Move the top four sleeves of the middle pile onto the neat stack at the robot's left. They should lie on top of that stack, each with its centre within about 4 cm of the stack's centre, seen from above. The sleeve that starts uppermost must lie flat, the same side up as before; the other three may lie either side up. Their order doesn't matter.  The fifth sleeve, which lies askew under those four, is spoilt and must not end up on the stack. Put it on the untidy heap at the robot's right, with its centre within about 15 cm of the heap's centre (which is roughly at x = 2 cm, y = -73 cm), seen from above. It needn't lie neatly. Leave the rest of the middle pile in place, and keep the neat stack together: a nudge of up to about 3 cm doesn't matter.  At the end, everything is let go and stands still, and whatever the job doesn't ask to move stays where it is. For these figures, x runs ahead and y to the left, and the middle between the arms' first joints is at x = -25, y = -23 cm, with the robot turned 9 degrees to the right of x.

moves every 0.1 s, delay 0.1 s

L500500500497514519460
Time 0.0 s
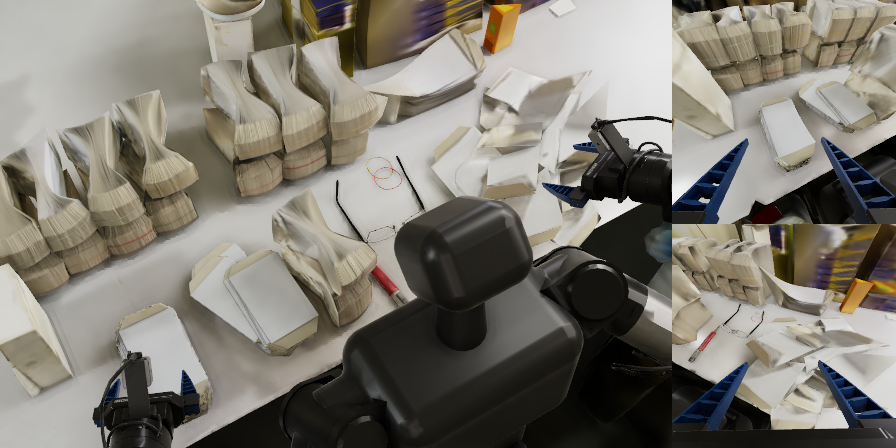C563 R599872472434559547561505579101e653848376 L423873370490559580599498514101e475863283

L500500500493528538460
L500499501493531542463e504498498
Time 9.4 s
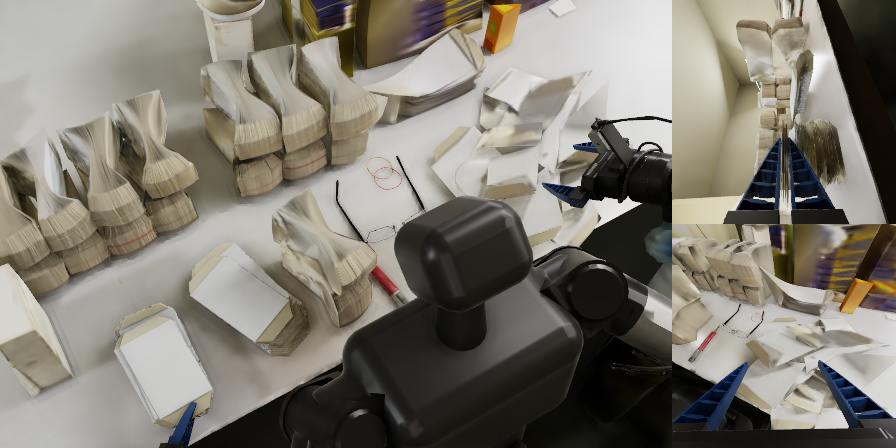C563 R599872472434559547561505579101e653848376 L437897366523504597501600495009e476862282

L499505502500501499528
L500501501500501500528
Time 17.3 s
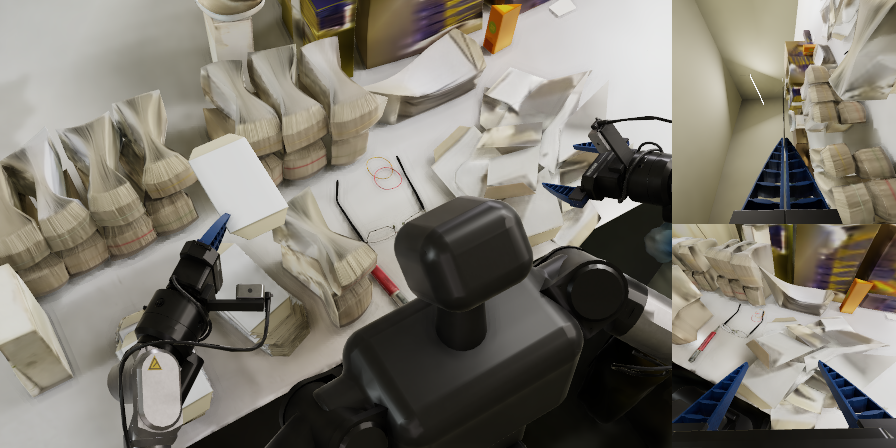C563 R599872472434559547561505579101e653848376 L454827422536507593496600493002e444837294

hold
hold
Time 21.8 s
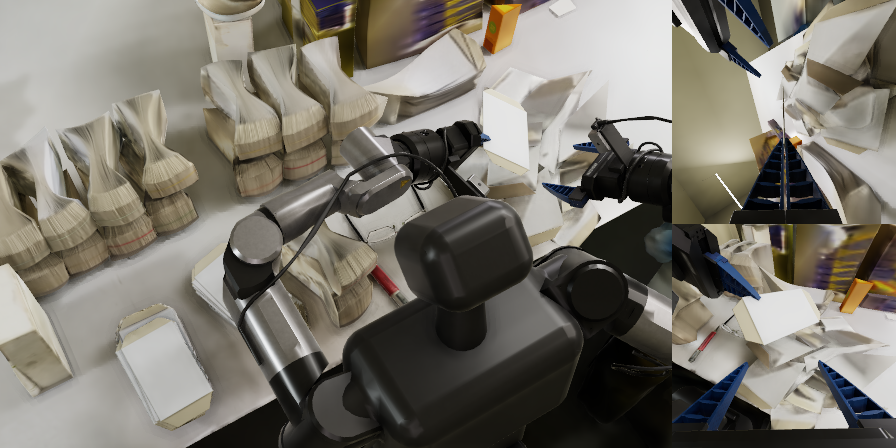C563 R599872472434559547561505579101e653848376 L566866483574548547453587484002e467827404

L504514500501501500499
L504514500
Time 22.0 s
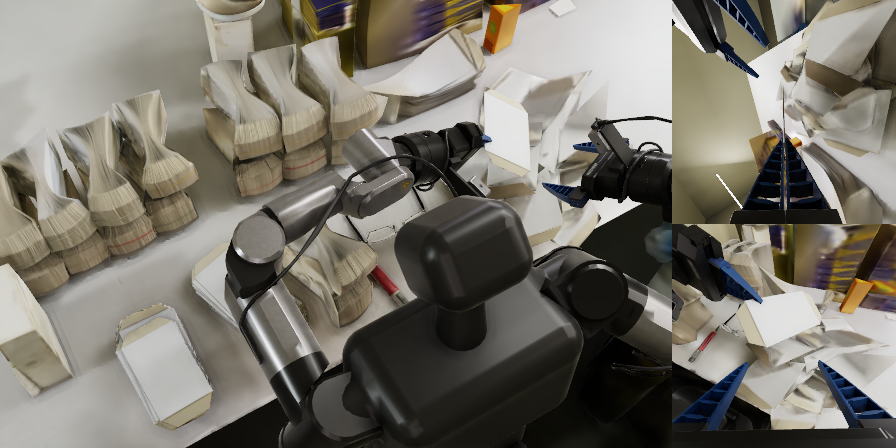C563 R599872472434559547561505579101e653848376 L567869483574548547453587485002e468828404

L504515500
L504514499
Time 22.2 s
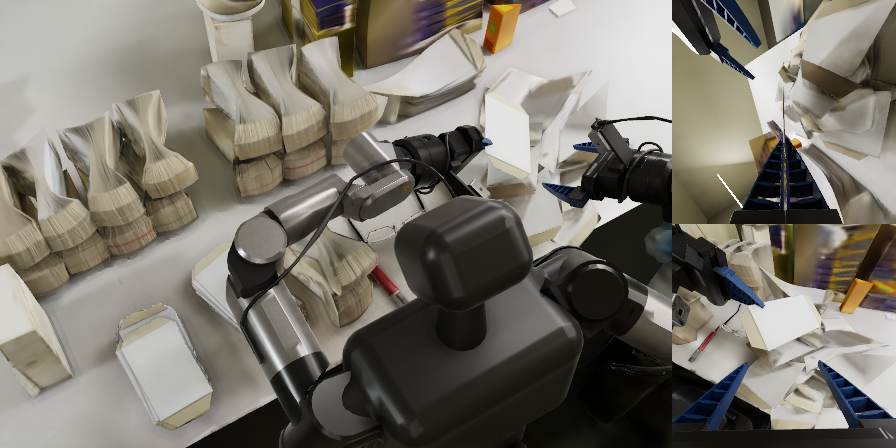C563 R599872472434559547561505579101e653848376 L568871483574548547453587486002e468829404

L503514500501500500499
L504514501
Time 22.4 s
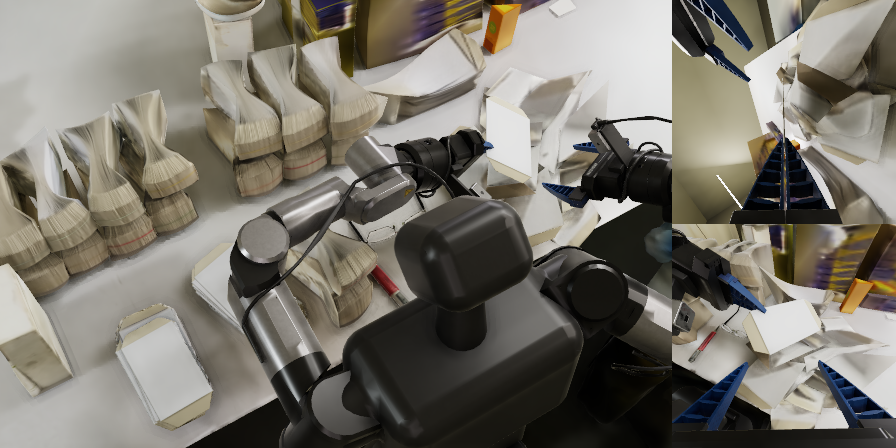C563 R599872472434559547561505579101e653848376 L568874483574547547453587486002e469831405

L504514500
L504513500500501500499
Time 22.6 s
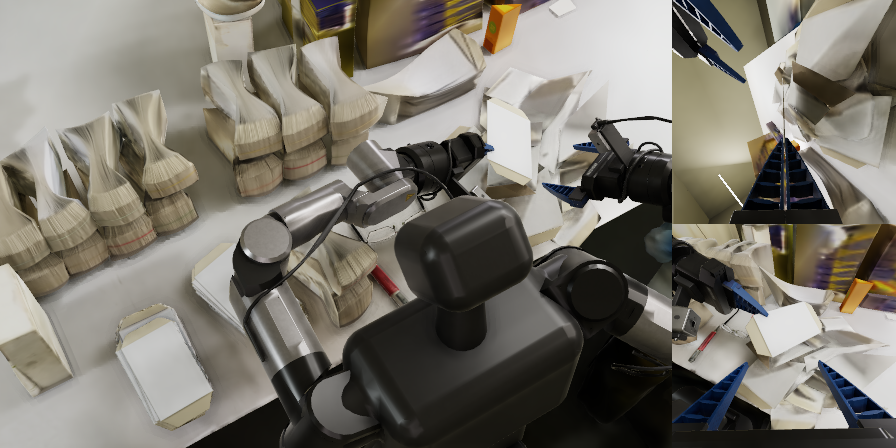C563 R599872472434559547561505579101e653848376 L569876483574547548453587487002e470832405

L504514500
L503513500
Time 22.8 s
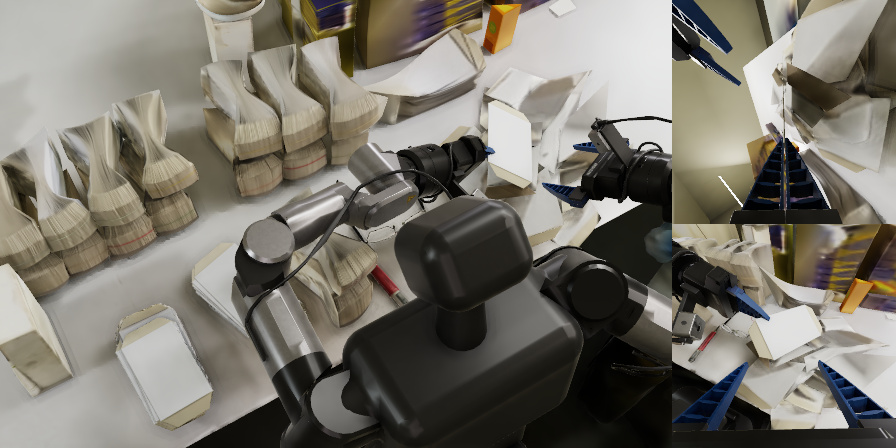C563 R599872472434559547561505579101e653848376 L570879483574547547453587488002e471834405

L503511500
L501507500500500500540e502499501
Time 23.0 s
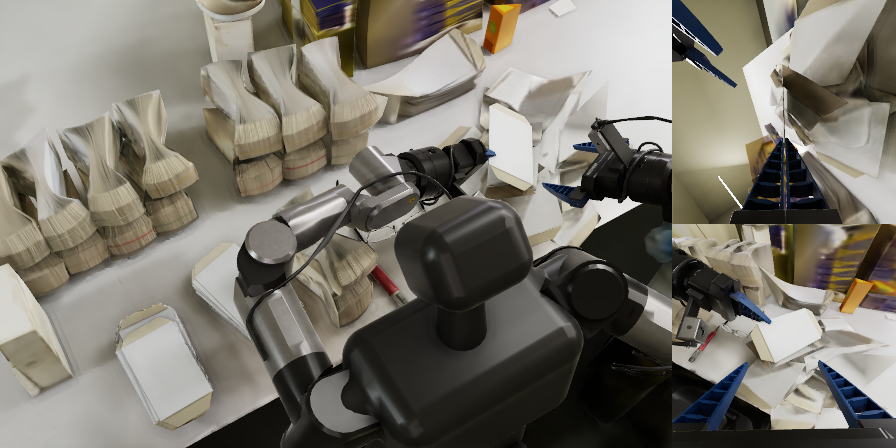C563 R599872472434559547561505579101e653848376 L571881483575547547453587487002e471835405

L501503499500500500540
L500500500500500501540
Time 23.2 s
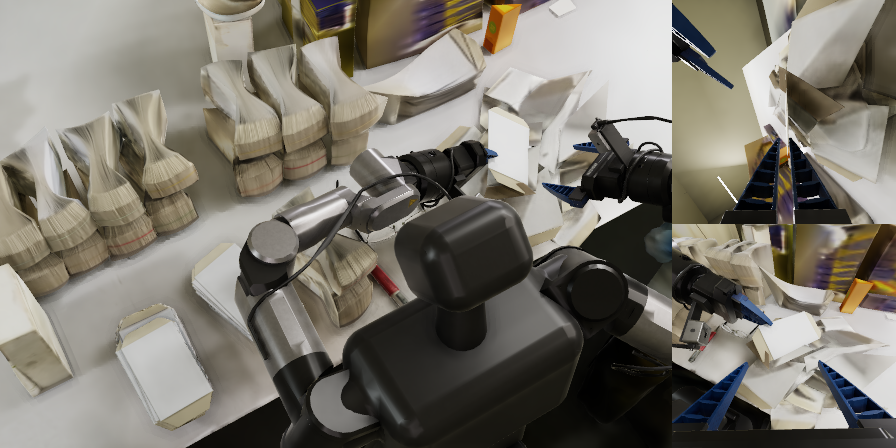C563 R599872472434559547561505579101e653848376 L571883483575547547453587487032e472835405

L499500500500500501528
L499500500500500500515
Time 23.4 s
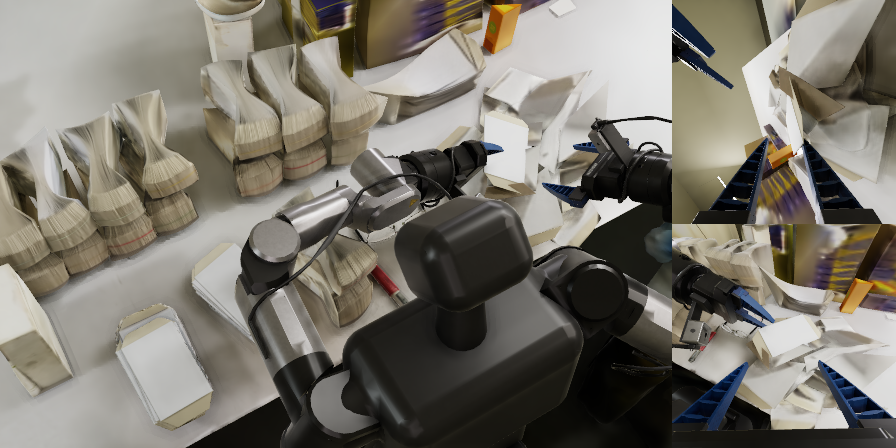C563 R599872472434559547561505579101e653848376 L571882483574547547453587487050e472834405

L499501500500500500505
hold
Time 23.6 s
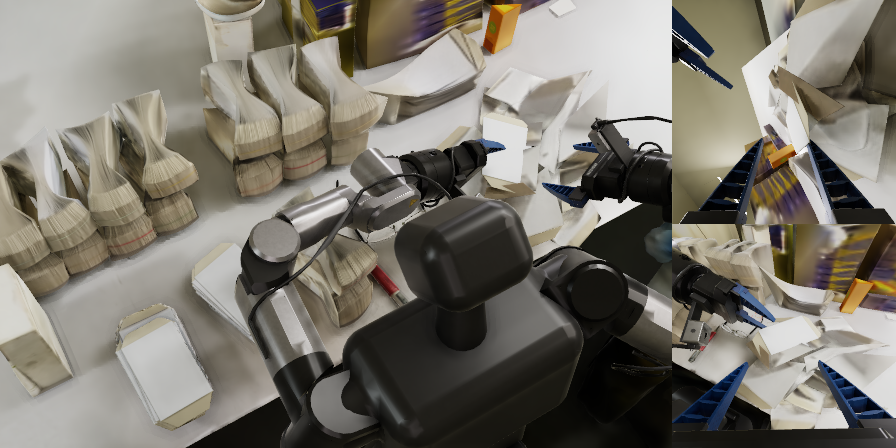C563 R599872472434559547561505579101e653848376 L571883483574547547452587488059e472834405

hold
hold
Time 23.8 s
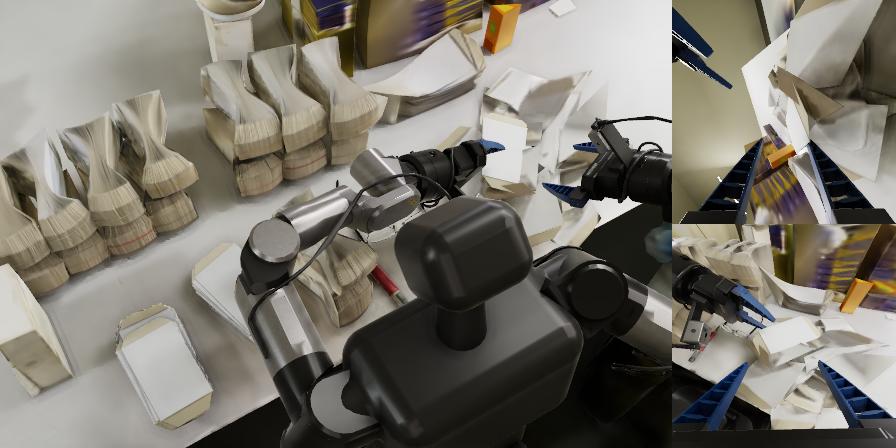C563 R599872472434559547561505579101e653848376 L571883483574547547453587488059e472834405

L494493495
L487488491
L483480491
